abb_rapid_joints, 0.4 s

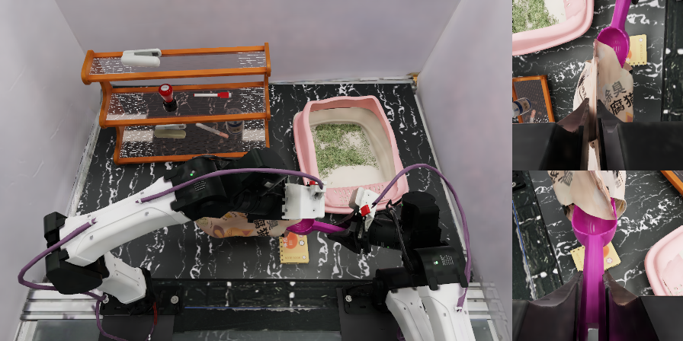R joints 6 22 32 -48 -57 -30, 120 -163 180, 35 87 -35, 92 -39 -2, 20. L joints -70 86 97 -60 -1 31, 141 -28 279, 25 -62 -75, -94 5 -35, 6. Camera -166 10 934, 51 1 -86, 0 -100 -1
T_ROB_R: MoveAbsJ [5.5,22.5,32.0,-47.7,-56.8,-30.3], vmax, fine, tool0;
T_ROB_R: g_MoveTo 20.5;
T_ROB_L: MoveAbsJ [-69.9,85.7,97.3,-60.0,-0.9,30.5], vmax, fine, tool0;
T_ROB_L: g_MoveTo 6.0;

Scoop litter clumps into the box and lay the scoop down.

T_ROB_R: MoveAbsJ [26.4,22.1,35.2,-48.2,-29.8,-14.3], vmax, fine, tool0;
T_ROB_R: g_MoveTo 0.0;
T_ROB_L: MoveAbsJ [-69.8,85.7,96.7,-61.1,-0.4,30.8], vmax, fine, tool0;
T_ROB_L: g_MoveTo 0.0;
